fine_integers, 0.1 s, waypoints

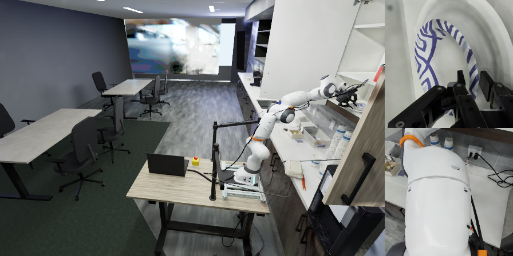R 731 231 692, 78 -8 -62, -62 6 -78, 26. Camera -340 -1300 1191, -13 88 -46, 99 15 0
73060,23068,69187,-16117,17798,-8691,2571

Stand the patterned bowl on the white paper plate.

72997,23077,69145,-16066,17839,-8673,2595
